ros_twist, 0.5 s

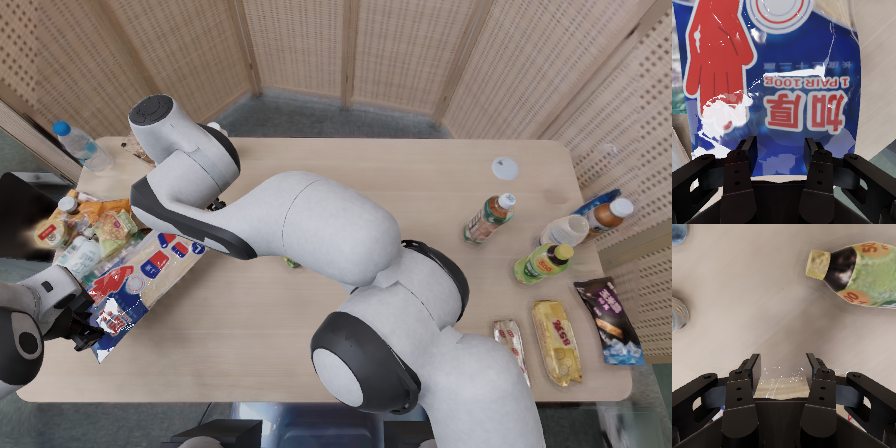R 557 267 119, -3 2 -100, -64 -77 0, 40. L 287 472 120, 3 -3 -100, -67 -74 0, 40. Camera 198 -21 892, 38 -1 -92, 1 -100 1

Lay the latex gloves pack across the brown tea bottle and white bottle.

right_twist: {linear: {x: -0.033, y: 0.028, z: 0.000}, angular: {x: -0.01, y: 0.00, z: -0.36}}
right_gripper: {position: 0.040}
left_twist: {linear: {x: 0.046, y: 0.111, z: -0.001}, angular: {x: 0.00, y: 0.01, z: -0.36}}
left_gripper: {position: 0.040}
